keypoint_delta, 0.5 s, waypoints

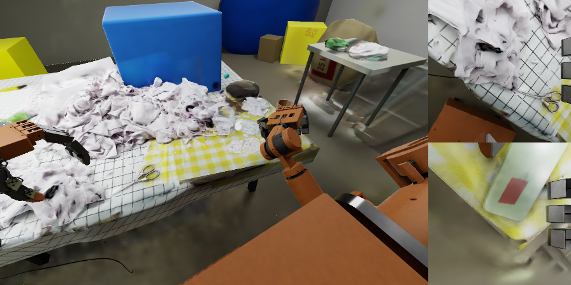R 304 587 634, 14 95 -28, -98 10 -17, 84, tips -131 -41 141, -186 -135 126, -166 -167 125, -139 -192 113. L -470 422 295, 3 94 -33, -25 32 91, 110, tips -133 42 141, -203 167 114, -178 196 111, -148 221 102. Base. Head -29 43. Camera 611, -1 68 73, 100 2 0

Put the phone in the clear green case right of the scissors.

R502501501484502500513499504t500498499i512509501m516513504r515513504 L500500500501499496499502504t500500500i499500500m500500499r500500500 B500500500 E501500
